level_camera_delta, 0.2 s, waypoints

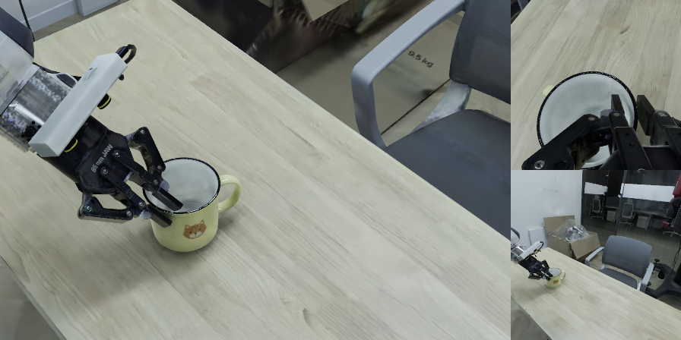R -108 690 603, 75 61 -25, -46 22 -86, 17. Camera 770, 0 72 70, 100 0 0

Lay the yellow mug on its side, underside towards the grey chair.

R500504500503500502483
